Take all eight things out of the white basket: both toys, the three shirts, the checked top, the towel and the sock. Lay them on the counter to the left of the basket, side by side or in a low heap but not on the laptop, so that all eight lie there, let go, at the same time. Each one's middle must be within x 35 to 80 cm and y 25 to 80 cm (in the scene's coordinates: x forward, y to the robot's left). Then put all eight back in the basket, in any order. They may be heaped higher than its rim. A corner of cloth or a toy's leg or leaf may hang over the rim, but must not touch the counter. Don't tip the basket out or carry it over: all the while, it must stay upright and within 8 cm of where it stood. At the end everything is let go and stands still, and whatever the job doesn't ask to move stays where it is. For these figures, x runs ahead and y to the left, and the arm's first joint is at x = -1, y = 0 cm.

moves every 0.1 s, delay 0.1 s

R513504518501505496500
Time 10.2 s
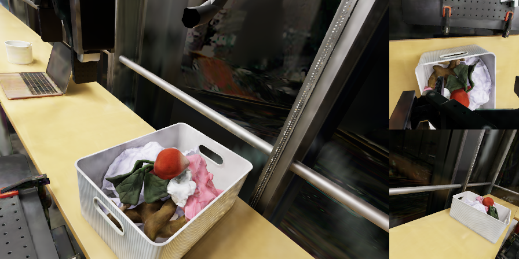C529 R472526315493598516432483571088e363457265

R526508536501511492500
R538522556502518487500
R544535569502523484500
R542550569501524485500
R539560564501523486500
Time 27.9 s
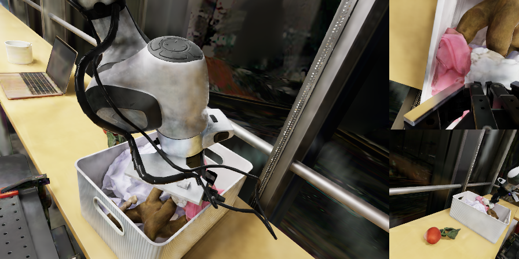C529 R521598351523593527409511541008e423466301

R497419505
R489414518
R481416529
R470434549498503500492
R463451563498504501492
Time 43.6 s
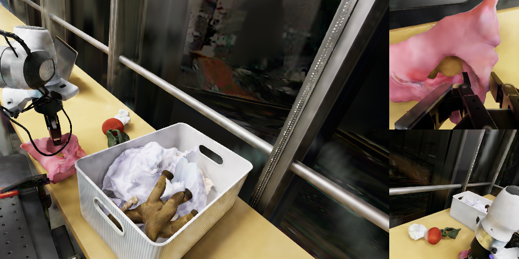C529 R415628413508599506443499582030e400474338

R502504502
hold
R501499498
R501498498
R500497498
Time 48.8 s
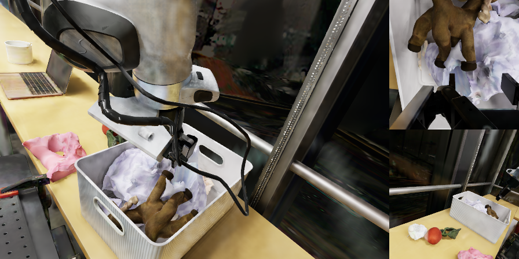C529 R503579353512595530415494552061e403456297

R497498500
R497498500
R498498499
R498498499
R498498499
R498499499
R498499499
R498499499
R498500499
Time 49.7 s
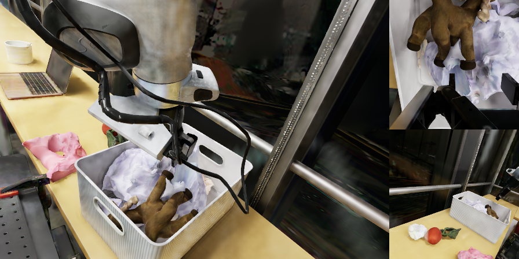C529 R503579353512594531415494552061e403456297

R498500499
R498501499
R498501499
hold
R503518506
R507535513499500499500
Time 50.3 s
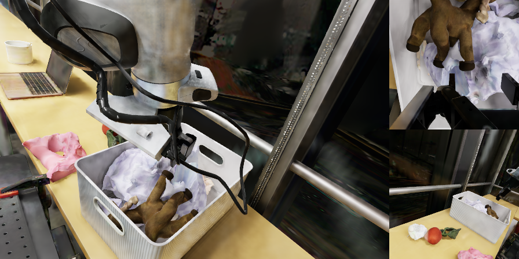C529 R502579353512594531415493552061e403456297

R512550520498499497500
R518560525497498495500
R517561520497498496500
R517557514498498497500
R517545508499498497500
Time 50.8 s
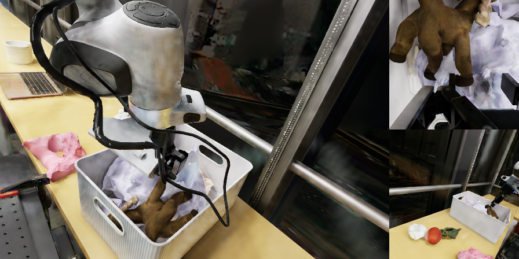C529 R501594358512595530415494553061e410460304

R518534504500499497500
R517523503500499497500
R516517503500499497500
R515512503500499497500
R514510503500499497500
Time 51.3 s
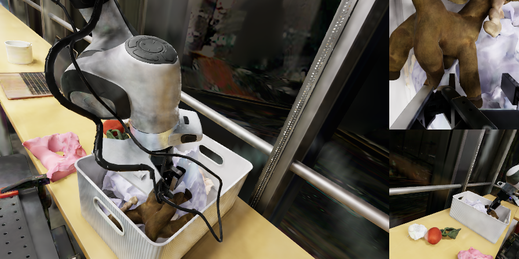C529 R502603358512595529415494553061e416464309

R513509503500499497500
R513508503500499497500
R513508503500499497460
R513507503500499497460
R510507503500499498460
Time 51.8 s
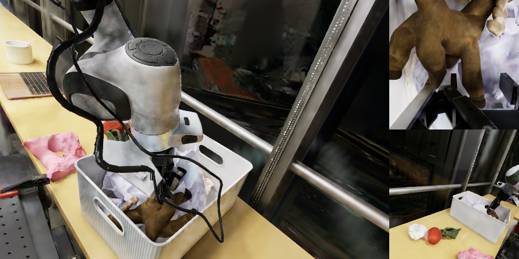C529 R504604359513595530415495552053e417465309

R506506502500499499460
R502504502500499500463
R500503501499500500472
R499503500499500500472
R499502500499500500472
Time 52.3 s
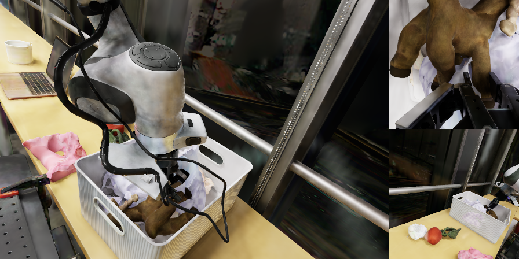C529 R506605359514594530414496552028e419466310

R499502500
R499502500
R499502499
R499502499
R499502499
R499502499
R499502499
R499482499
R499463500
R501436502
R501412505
R500393508502501502490
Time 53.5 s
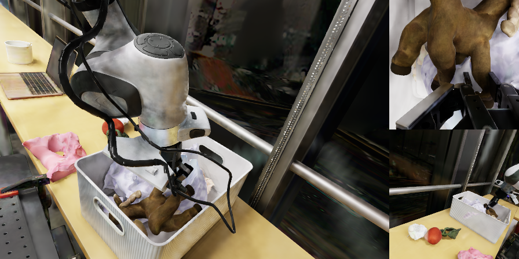C529 R508600360515595527414499551027e417464309

R497384508503502502490
R492389514502504503490
R488398519501507504490
R485417538500517507490
R486432554499526510490
